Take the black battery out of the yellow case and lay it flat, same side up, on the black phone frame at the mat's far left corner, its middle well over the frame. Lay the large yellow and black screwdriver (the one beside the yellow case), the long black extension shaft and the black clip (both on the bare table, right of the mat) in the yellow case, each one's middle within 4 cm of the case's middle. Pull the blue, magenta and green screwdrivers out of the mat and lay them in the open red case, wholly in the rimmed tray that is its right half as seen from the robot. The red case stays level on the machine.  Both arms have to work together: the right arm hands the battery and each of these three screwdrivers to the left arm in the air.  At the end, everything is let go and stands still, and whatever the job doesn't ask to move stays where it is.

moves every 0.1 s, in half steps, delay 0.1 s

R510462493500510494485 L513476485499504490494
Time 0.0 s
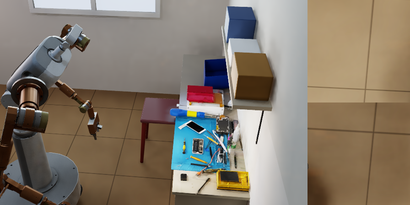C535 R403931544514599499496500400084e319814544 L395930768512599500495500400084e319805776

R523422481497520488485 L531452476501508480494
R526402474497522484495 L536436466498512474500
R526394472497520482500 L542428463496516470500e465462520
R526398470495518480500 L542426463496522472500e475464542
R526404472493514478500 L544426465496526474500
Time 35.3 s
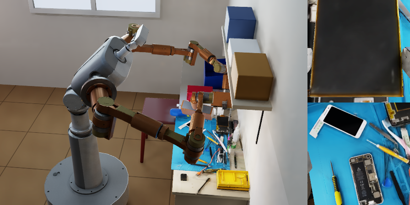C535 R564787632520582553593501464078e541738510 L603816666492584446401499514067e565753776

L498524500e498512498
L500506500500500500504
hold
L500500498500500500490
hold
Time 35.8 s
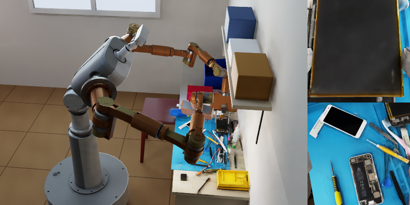C535 R564787632520582553593501464078e541738510 L603822666491584447401499515067e565755776

L500500500500500500504
R498500500500500500460 L500500500500500500514
R500500500500500500460 L500500500500500500511
R510488497500500500477 L500476498
R518476494500500500493 L498454498
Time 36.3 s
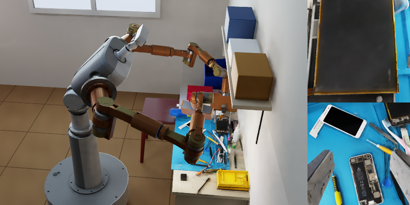C535 R564787631519583553593501464038e541737510 L603820666491584447401499515078e565755777

R522472494 L495444494496486498500
R522470494 L493446493492470499500
R514482497 L496470496496480498500
R504494498 L498492502
hold
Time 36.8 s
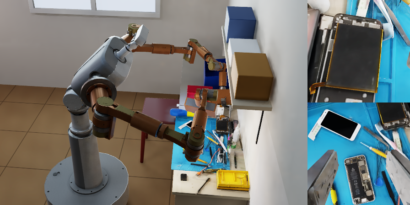C535 R568782630519583553593501464036e542735510 L602810664499582443400500501078e565751781

hold
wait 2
R512500499498500498500e503500506
R542504498491498493500e508502521
R578508494481496488500e518504544
R600512490471494487500e524504564
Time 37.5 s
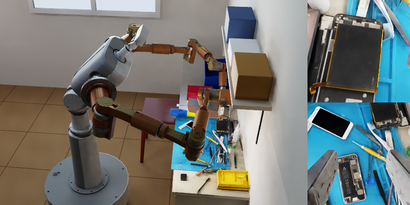C535 R574783629522585549594496465036e542735513 L602810664499582443400500501078e565751781

R609516485465492489500e526504582
R602520480461490494500e525504590
R586522473458490500500e522502594
R563522471459488508500e518500595
R538522474463488514500e511500587
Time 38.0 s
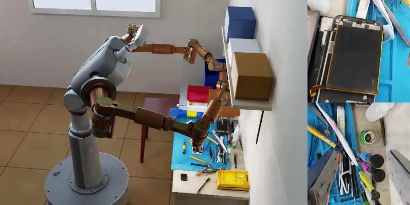C535 R602789621522596515596481481036e548736535 L602810664499582443400500501078e565751781

R516520478469490515500e508500576
R504514483477490514500e504500558
R499508492487494511500e502500536
R498504498496500504500e499500514
hold
